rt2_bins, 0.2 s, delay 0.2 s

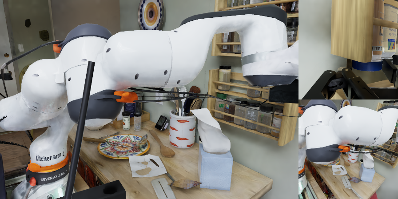R 665 -426 436, 84 47 -26, -49 87 -2, 55. Camera -130 -726 542, 58 77 -26, 80 -60 0

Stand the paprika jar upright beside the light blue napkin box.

0 128 128 128 128 128 128 95
